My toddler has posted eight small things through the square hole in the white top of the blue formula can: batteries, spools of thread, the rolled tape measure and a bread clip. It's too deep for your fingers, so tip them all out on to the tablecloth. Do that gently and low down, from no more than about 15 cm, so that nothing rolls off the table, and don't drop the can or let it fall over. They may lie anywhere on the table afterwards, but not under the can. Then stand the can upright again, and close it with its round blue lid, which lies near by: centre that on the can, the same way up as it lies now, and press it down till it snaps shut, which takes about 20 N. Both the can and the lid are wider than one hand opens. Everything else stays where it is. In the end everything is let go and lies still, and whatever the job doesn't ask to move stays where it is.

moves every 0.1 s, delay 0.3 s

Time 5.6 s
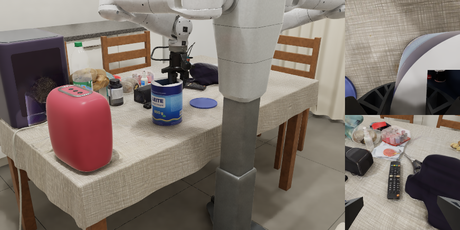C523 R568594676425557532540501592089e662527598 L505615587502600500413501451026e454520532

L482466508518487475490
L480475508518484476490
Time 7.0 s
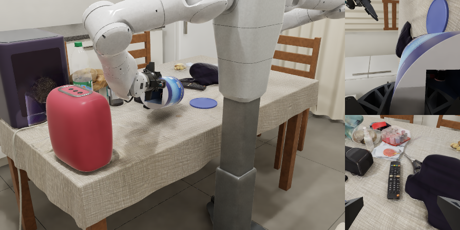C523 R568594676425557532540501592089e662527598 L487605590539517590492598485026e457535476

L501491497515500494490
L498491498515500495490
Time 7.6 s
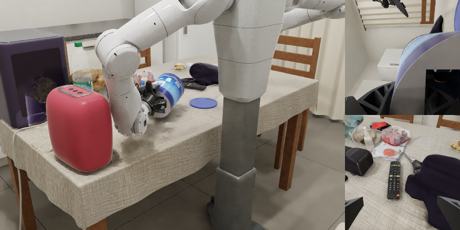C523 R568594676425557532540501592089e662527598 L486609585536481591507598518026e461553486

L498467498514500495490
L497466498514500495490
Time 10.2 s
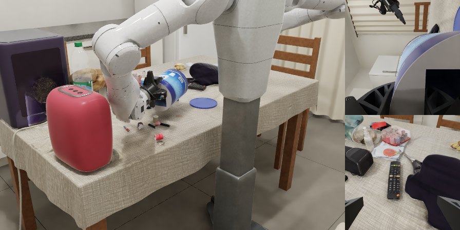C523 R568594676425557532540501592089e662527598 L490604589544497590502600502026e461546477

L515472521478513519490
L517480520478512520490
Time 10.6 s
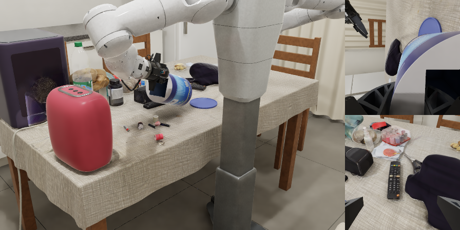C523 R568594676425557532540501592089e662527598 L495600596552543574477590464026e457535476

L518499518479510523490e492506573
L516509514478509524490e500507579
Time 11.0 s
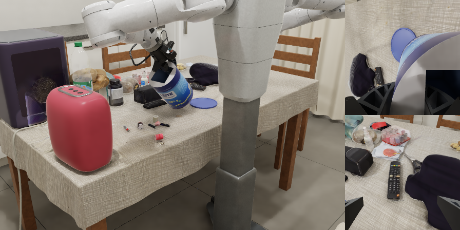C523 R568594676425557532540501592089e662527598 L501597601546574549451567444026e451534493

L508529506477502525490
L504525503483501519490
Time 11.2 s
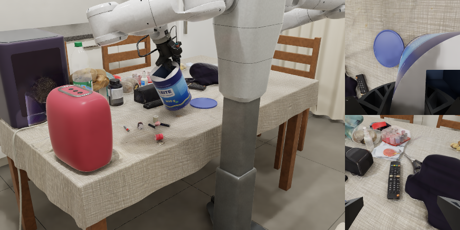C523 R568594676425557532540501592089e662527598 L504600604530591529435542436026e452535512

L503517503490502512490e518484540
L497514500495500507490e508481521
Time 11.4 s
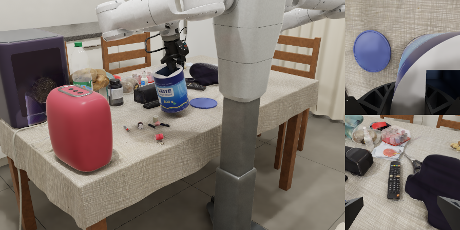C523 R568594676425557532540501592089e662527598 L506605605515598513429520432026e455535528

L492511500498500504490
L492510498
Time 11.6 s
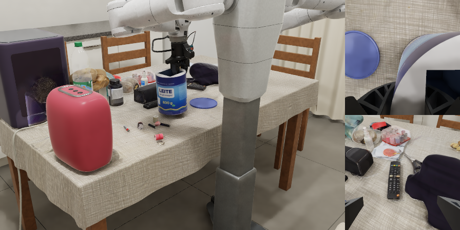C523 R568594676425557532540501592089e662527598 L508609606506600505427507432026e460535538

L494510497e501489505
L495508496e501485506
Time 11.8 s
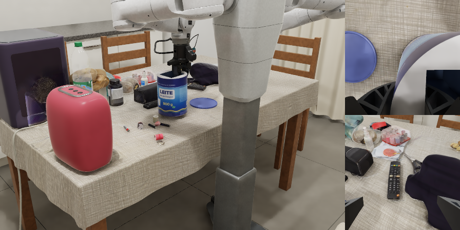C523 R568594676425557532540501592089e662527598 L509612607502600502426502432026e462531543

L492504498499500503490
L492503498499499503490
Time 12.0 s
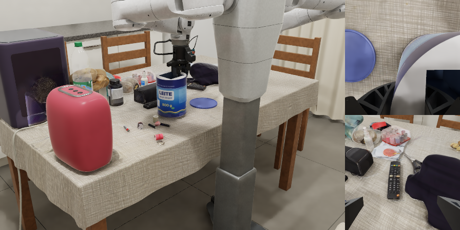C523 R568594676425557532540501592089e662527598 L508613607502600502426502432026e462530544

L494502498
L495502497
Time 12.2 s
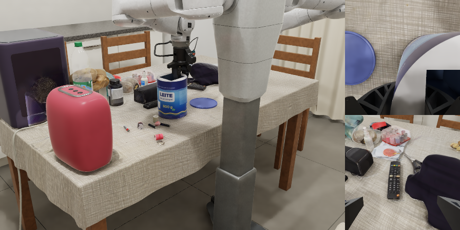C523 R568594676425557532540501592089e662527598 L509615607502600501426502433026e462527545

L495502497
L494502497
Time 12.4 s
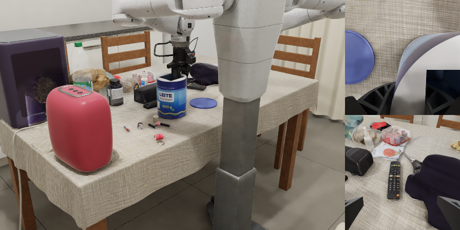C523 R568594676425557532540501592089e662527598 L509615607501600501426502432026e462527545

L496502498
L497501499
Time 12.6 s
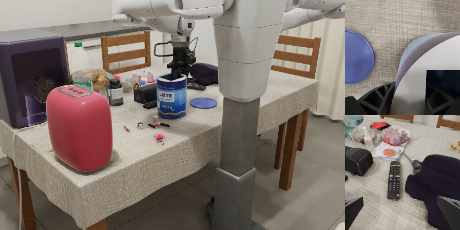C523 R568594676425557532540501592089e662527598 L508615607501600501427502432026e462527545

L498501499
hold
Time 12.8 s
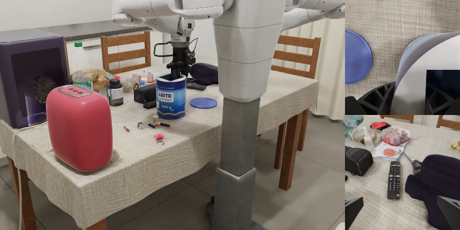C523 R568594676425557532540501592089e662527598 L508615606500600501427501432026e462527545

hold
L500500500499500500523
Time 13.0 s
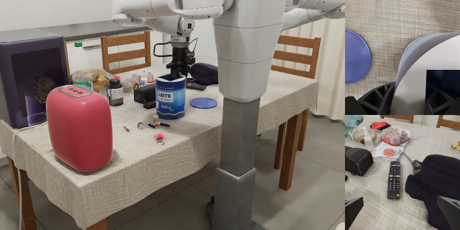C523 R568594676425557532540501592089e662527598 L507615606500600501427500432026e462527545

L500500500499500500523
L501500500500500500519
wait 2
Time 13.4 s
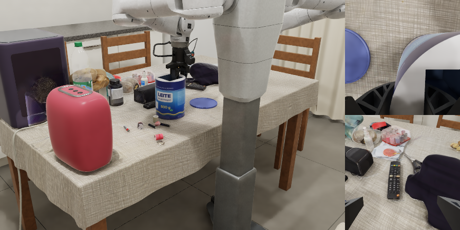C523 R568594676425557532540501592089e662527598 L507615606499600500427500432036e462527545

hold
hold
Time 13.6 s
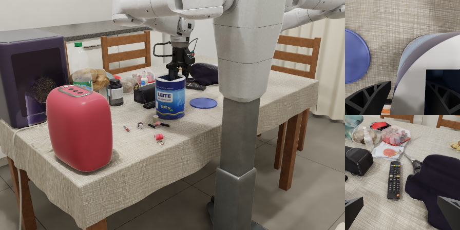C523 R568594676425557532540501592089e662527598 L507615606499600500427500432047e462527545

L500490500
L500480500
L500464501
L499454501e496464499
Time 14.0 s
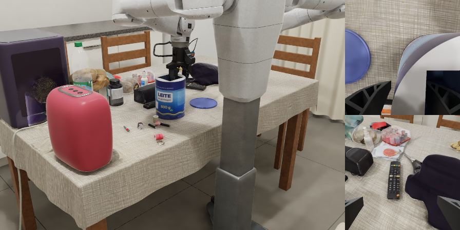C523 R568594676425557532540501592089e662527598 L507615606500600500427500432047e462527545

L498462503502509500522e498462500
L495475505503518502522
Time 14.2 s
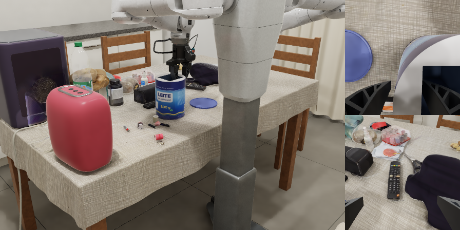C523 R568594676425557532540501592089e662527598 L507610606500600499427499432047e461524545

L495485503502527501533
L495487504502532501522
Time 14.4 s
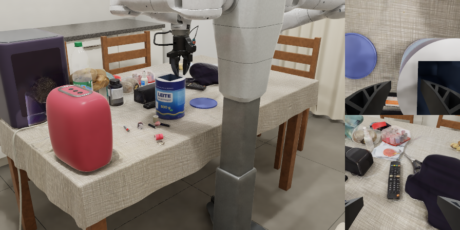C523 R568594676425557532540501592089e662527598 L508601606501600500425500434052e461518545

L494490506503533501512e500483497
L495492508503533501500e500487498
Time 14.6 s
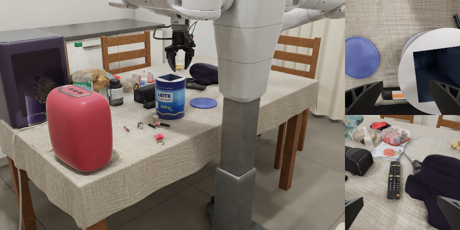C523 R568594676425557532540501592089e662527598 L507597607500600501415501447072e461513544

L490496509502533502500
L490499512502533501500
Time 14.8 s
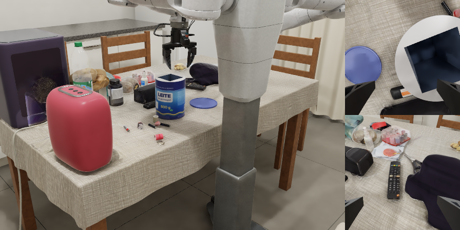C523 R568594676425557532540501592089e662527598 L506595607500600502407501463087e460512544

L492502511502523500500
L494504509501514499500
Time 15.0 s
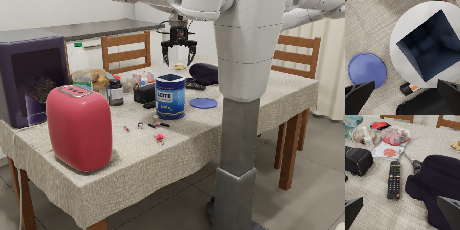C523 R568594676425557532540501592089e662527598 L505593609500600505400501495089e460509543

L490500505501508503500e512463506
L491498503501502503500
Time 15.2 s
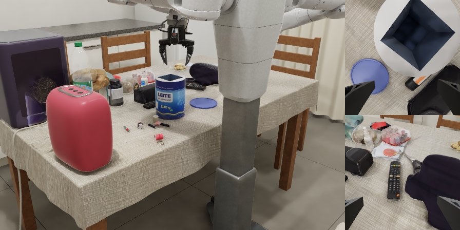C523 R568594676425557532540501592089e662527598 L504593612502600506401501517089e460509543

L498499500
hold
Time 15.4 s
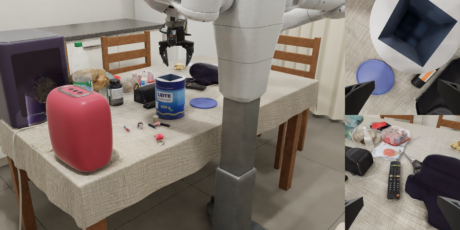C523 R568594676425557532540501592089e662527598 L503594613503600507403502525089e462502544

hold
hold
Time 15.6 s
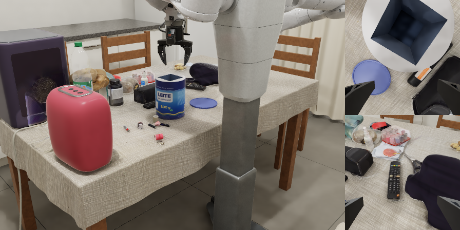C523 R568594676425557532540501592089e662527598 L502594614502600507403500526089e463500545

hold
R493504495501496499500 L506500499
R486509490502492497500 L512500499
R472520479505479493500 L527499499501498501500e518479514
R461528470508467489500 L538499499502496501500e525475519
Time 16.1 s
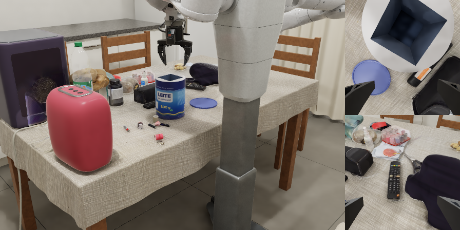C523 R567594675425558532539501592089e662527598 L502594613502600507403500526089e463499545

R462529470509462487500 L541501498502497502500
R468526474509461487500 L541504498503495501500
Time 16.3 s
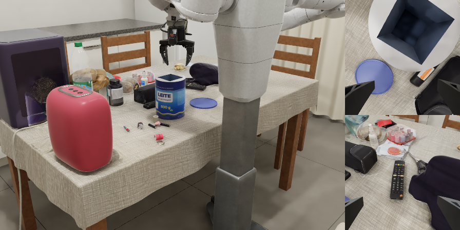C523 R564597673424559527531497595089e661526602 L506594613503600508403501524089e465497546

R474525479509461487500 L541511497503493500500
R476523480509461487500 L541516497504492500500
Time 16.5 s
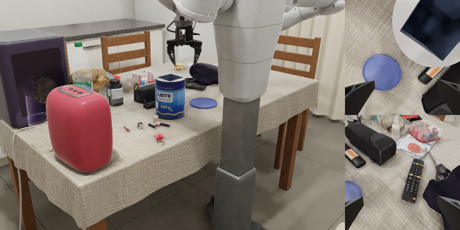C523 R556602666424564511506489599089e656524611 L514594613502600510402500521089e470493550

R479522482510462487500 L536526497505490500500
R480522483510462487500 L531534496505490499500
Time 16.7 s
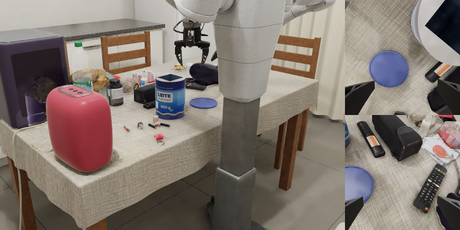C523 R550607661429570495477483596089e649521622 L522595613501599512401499515089e474492554

R482522483510461486500 L521541494503491499500
R483522483510461487500 L515544494503492500500
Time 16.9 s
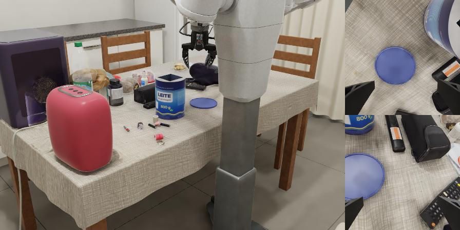C523 R546612657439577482450480584089e639519631 L529599614500599517400499507089e477494558

R485523483510461487500 L509545496503492500500e505541511
R486524483510462487500 L507546496501494500500e504544508
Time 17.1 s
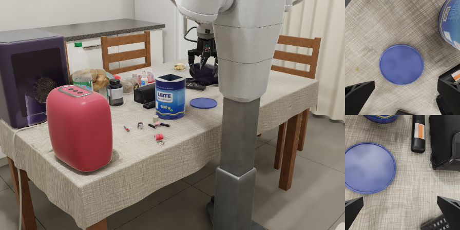C523 R543615655449582475432480571089e631517636 L534603614499598520400499501089e480497561

R487523484508465488500 L505543496500495499500
R490523485507469489500 L505538496500497499500
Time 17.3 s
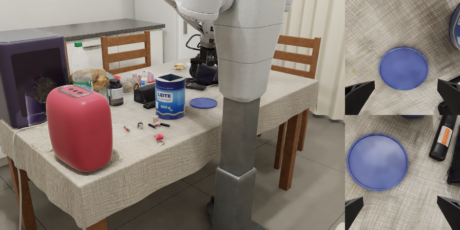C523 R539621651470590469410484541089e616516643 L537614614497597524400499493089e482505564

R494519489505479493500 L503526497
R496514491503487495500 L502517497
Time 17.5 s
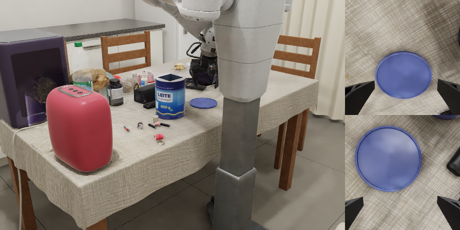C523 R537624648482593469403489521089e607515645 L537620614497597525401499489089e482511565

R499507497502494497500 L501507499e498512498
R499502498 L501503499e497509498
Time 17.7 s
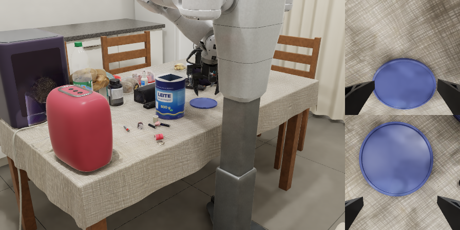C523 R534630645498596472400497494089e595516646 L538629613496597525401500487089e484517566

L502500500
hold
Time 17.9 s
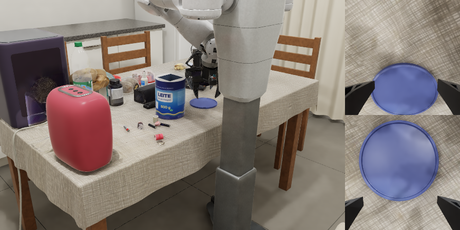C523 R534632644502596474401499488089e591517646 L538632613497597525401500487089e485519567

hold
hold
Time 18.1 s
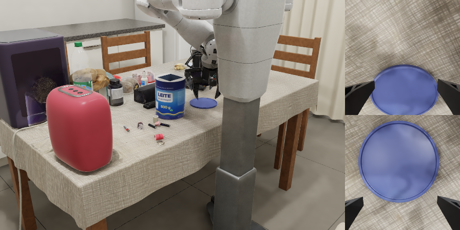C523 R534632643504597474401500486089e590517646 L538632613497597525401500487089e484521566

hold
R501506502 L501506502
R501511503 L501512504
R501520501 L501521503
R500525501 L500527502
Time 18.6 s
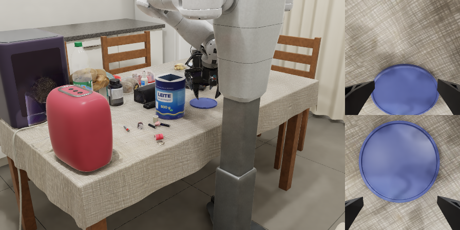C523 R534632643504597474401500486089e590517646 L538632613497597525401500487089e484521566

R501520499 L500522500e502523497
R501513499 L501515499e499520495
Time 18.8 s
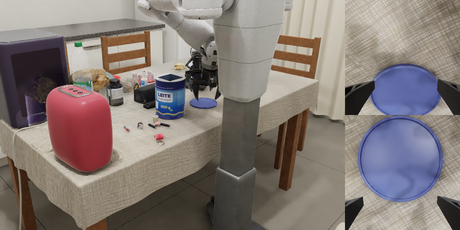C523 R534635644504597475401500486089e588519646 L538635614497597525401500487089e485523566

R499508499 L502509499
R500506498 L501507501
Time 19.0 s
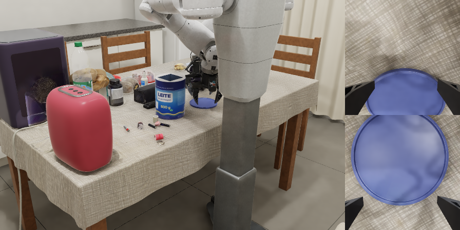C523 R534640644504597475401501486089e587522645 L538640615496597526401500487089e486527567

R500505497 L500505502
R500504497 L500504501
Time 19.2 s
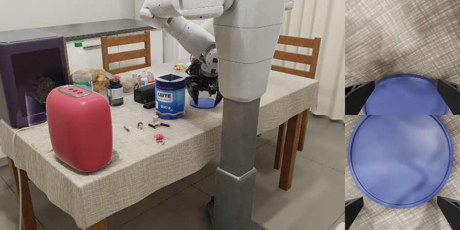C523 R534642644504597475401501486089e586523645 L538642615496597525401500487089e486530566

R500503498 L500504500
R499503500 L500503500e498509496
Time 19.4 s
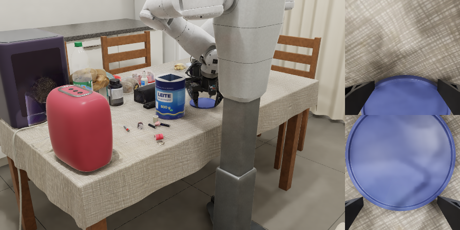C523 R534643644504597475401501486089e585524645 L538643615497597525401500487089e486531566

R500502500 L501502499e497508496
L501501499
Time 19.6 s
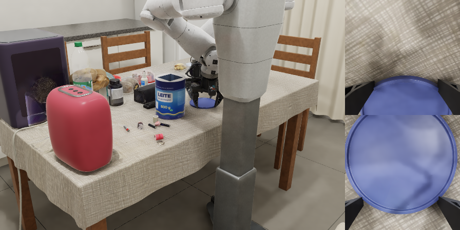C523 R534644643504597474401501486089e585524645 L538644616497597525401500486089e486532566

hold
hold
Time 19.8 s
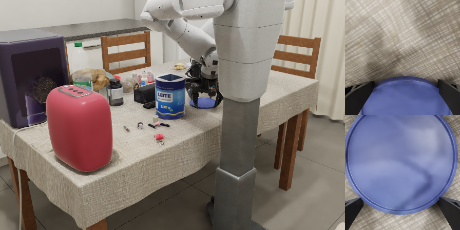C523 R534644644504597475401501486089e585524645 L538645616496597525401500487089e486533565

R500501499500501501483 L500501499501499500483
R500501499500501501483 L500500499501499500483
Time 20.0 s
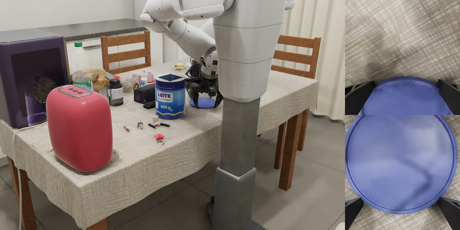C523 R534644644504597475401501486089e585524645 L538645616496597525401500487089e486534565

R502500500500500500480 L501500498500500500479
R501500500500500500488 L501500499500501500487
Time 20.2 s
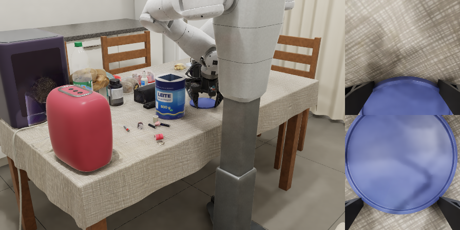C523 R534644644504597475401500486086e585524645 L538645616496597526401500486086e486534565

R501500498499500500486 L500500501500500500486
R500500496498500500491 L500500501500500500490
